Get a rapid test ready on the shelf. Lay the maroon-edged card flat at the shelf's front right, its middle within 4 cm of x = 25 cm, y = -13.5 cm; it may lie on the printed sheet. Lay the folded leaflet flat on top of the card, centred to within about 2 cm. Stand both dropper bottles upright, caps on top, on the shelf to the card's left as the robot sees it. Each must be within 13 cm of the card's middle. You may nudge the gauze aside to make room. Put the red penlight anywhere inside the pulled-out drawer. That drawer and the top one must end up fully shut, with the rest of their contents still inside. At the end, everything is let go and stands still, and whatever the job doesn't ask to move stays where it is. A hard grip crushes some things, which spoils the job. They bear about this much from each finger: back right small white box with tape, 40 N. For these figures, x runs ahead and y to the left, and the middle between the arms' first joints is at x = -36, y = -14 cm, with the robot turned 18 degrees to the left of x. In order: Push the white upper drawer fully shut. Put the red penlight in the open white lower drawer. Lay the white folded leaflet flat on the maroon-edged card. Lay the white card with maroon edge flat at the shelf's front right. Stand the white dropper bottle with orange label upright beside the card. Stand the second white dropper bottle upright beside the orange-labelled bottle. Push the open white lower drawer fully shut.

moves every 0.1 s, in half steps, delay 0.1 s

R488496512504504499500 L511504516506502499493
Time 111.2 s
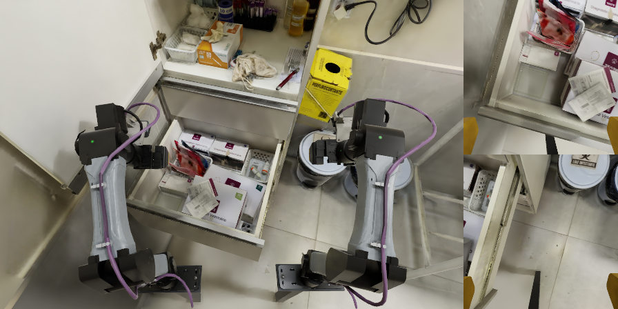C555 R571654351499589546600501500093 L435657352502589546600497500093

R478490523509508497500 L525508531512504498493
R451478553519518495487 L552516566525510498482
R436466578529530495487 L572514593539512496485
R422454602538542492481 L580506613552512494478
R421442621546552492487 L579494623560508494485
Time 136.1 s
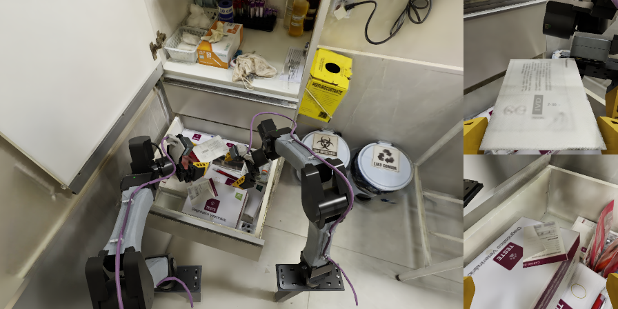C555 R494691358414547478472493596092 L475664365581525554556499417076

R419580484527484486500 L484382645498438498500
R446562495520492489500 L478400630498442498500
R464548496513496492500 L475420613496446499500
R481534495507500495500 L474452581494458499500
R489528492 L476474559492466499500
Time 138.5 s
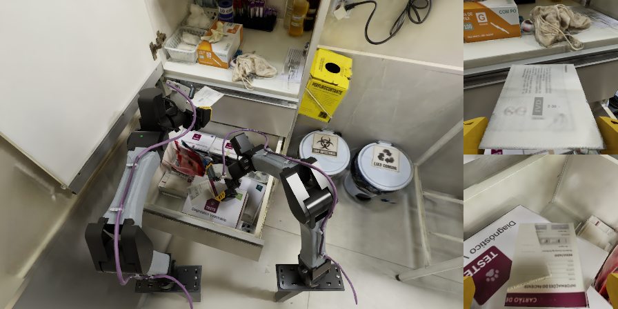C555 R479708354421556477462483591092 L473641394553527580584498445076

R481534519505508505500
R486522522507506505500
R493508519505504505500
R496504513
R499500508504502501495
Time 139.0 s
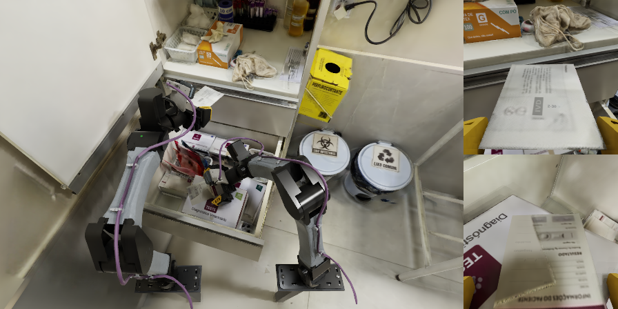C555 R476715355420556480465483592092 L473641394553527580584498445076

R499500508504502501495
R499500508504500501494
R499500506504500501494
R499500506504500501494
R501500504502500500494
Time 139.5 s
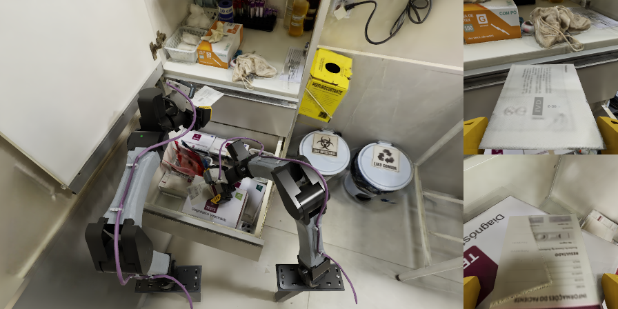C555 R475715355419555480465482592084 L473641394553527580584498445076

R502502502502500500494
R502502502500500498494
R502502500500500498494
R502502500500500498494
R502502500498500498494
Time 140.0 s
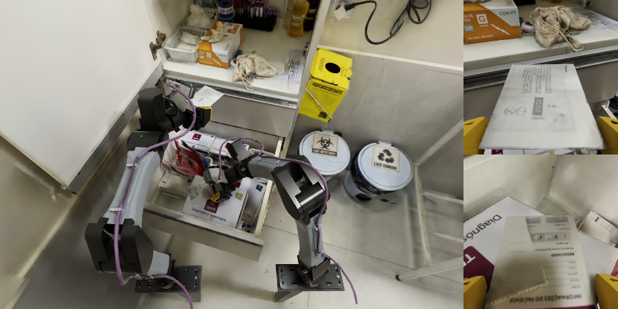C555 R475714356419555481465481592074 L473641394553527580584498445076

R502502498498500498494
R502502500498500498495
R502502500498500498507
hold
hold
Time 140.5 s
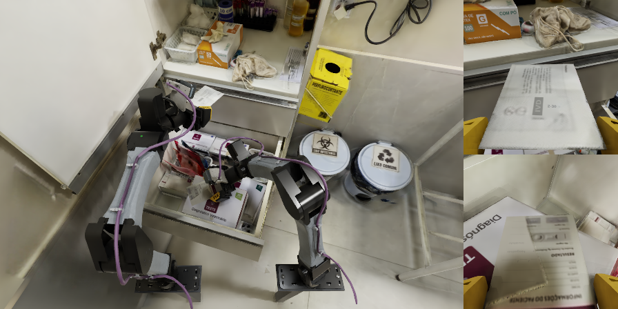C555 R475714356419555481465481592074 L473641394553527580584498445076

hold
hold
R502492498
R501482496
R501456492500504500500
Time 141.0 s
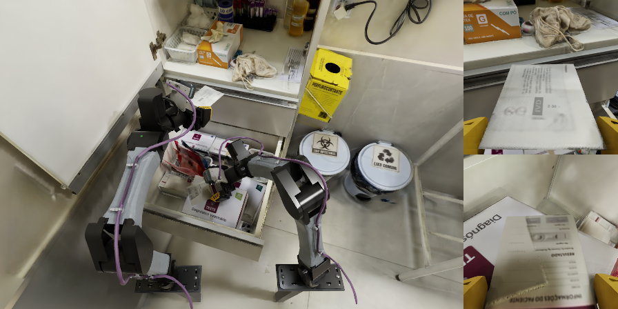C555 R475714356419555481465481592074 L473641394553527580584498445076

R504430488500506502500
R529398497493526505500
R549366508490546511500
R576350521485568520500
R596350545482584523500
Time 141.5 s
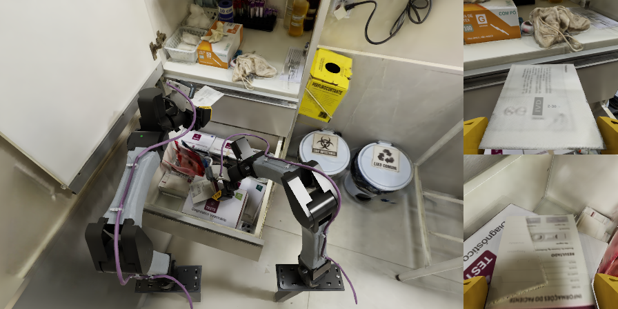C555 R478708354420557485472485595074 L473640394553527580584498445076

R600358557482594525500
R593362560483596528500
R581364558489598527500
R575366561494600525500
R566370564500602522500
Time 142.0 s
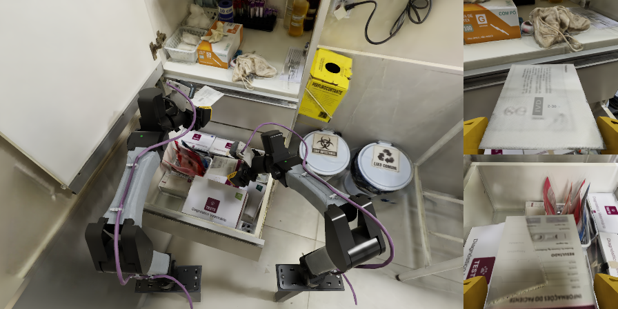C555 R499684363421553530534497594074 L473640394553527580584498445076

R564374566503606521500
R560372567509606518500
R551360561515602517500
R553356556520602515500
R560358553520604515500
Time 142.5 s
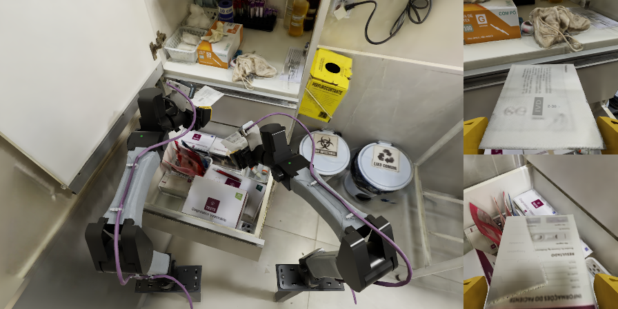C555 R507670374451554569581498559074 L473640394553527580584498445076

R564366553518608515500
R566382554514610513500
R571402550512606510500
R576412545512600510500
R581426546512590510500
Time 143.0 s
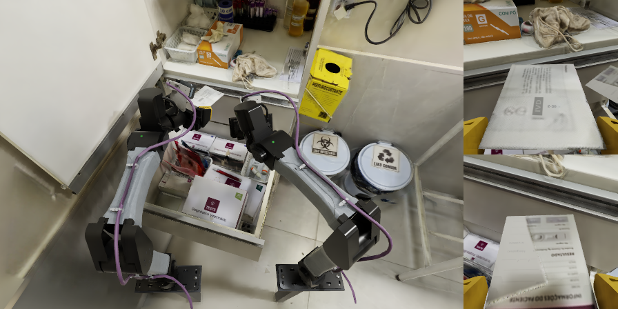C555 R513650386499549587600495504074 L473640394553527580584498445076

R581434548513582508500
R583452559513570508500
R592464570511564506500
R597480575511556506500
R589484574511548506500
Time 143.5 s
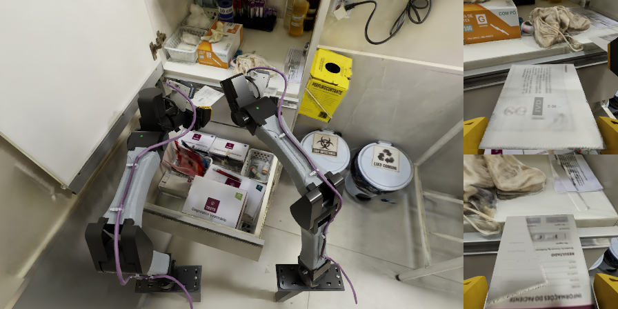C555 R523643402536547581592495462074 L473640394553527580584498445076

R578496566510532504500
R569500560510522504500
R560504551510514504500
R551500549511508506500
R533498542511504506500
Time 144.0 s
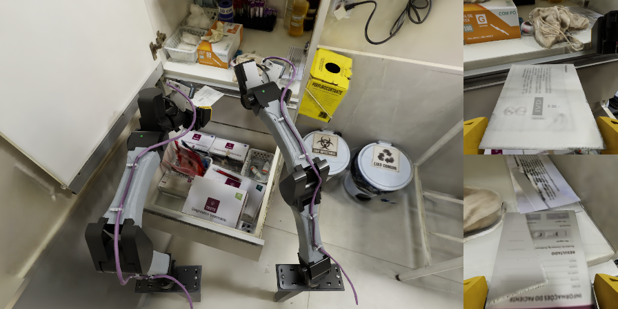C555 R535647415550547573584494447074 L473640394553527580584498445076

R518502536511500506500
R508502528509498506500
R502504523507498505500
R501504516505498505500
R502504514505498505500
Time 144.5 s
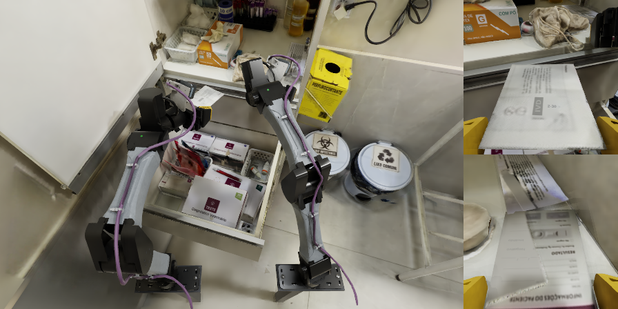C555 R540648419551545573583496445074 L473640394553527580584498445076

R501504516505498505515
R502504514505498505515
R502504514505498505509
R500504510503498505500
R499502504
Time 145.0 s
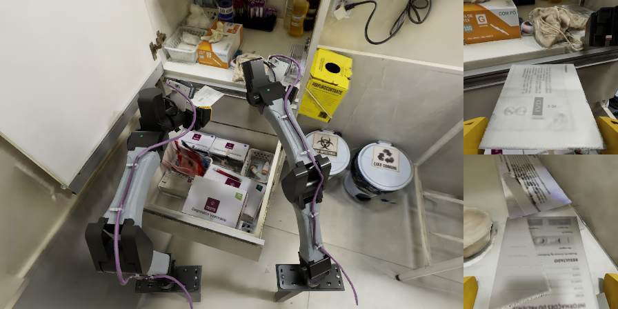C555 R540648421551543575583498445088 L473640394553527580584498445076

hold
R494498489
R488492478
R471482457
R459472432
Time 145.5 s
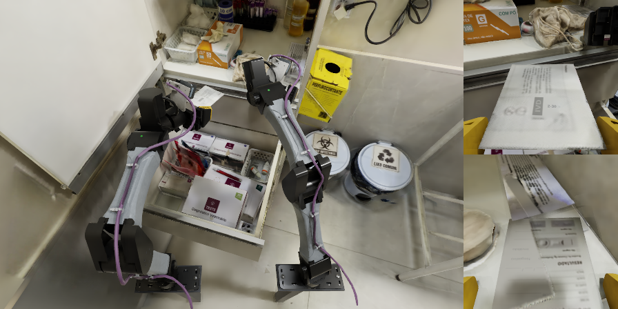C555 R540648422550543575583500445088 L473640394553527580584498445076

R427498415488486498495
R401522402478472496495
R398566408464456496494
R401606427456446495494
R422614444458442499494
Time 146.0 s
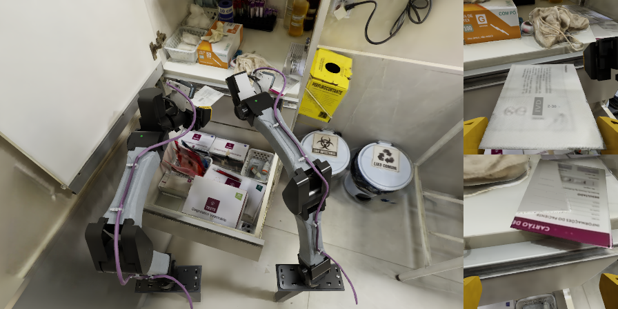C555 R526659409540554574591489459081 L473640394553527580584498445076

R432594456469440505494
R438572469478438512494
R441566480481438515494
R450570494483438517494 L521496506
R461580502483440515494 L540492513
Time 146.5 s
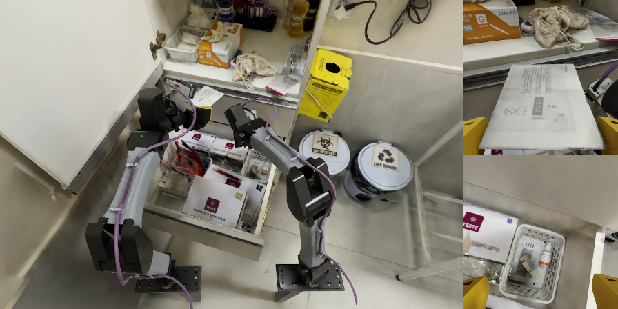C555 R518691398520578559597478497071 L473640394553527580584498445076

R476590508483442515494 L582484528
R481600515484442513494 L607482540
R489618518482444511494 L604484544498490500500
R497634518481446507494 L584490543496486499500
R505628521485454506494 L545498536494482501500
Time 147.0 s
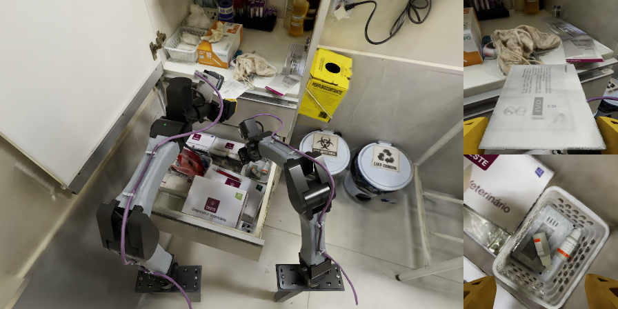C555 R519717395498591542594487532061 L492636398560525576579499438076

R507614530493462507494 L522502528494482501500
R498574536503472509494 L501510516492484501500
R491544539509482508494 L494514509491486503500
R492518535509492506494 L491516507491488503500
R493506531510496504494 L493516505493490503500
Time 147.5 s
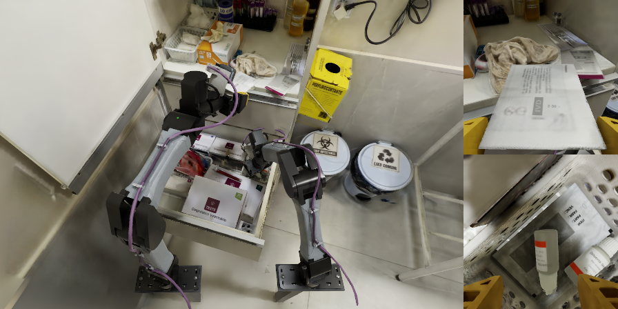C555 R522743395489595528585494553049 L500634402557524579581499441076

R493496529510498504494 L493518505493490503500
R493488527510500504494 L493518503494492501500
R493484527510500504494 L495516503494494501500
R494484525510500504494 L495514503494496501500
R494484525508500503500 L498514502
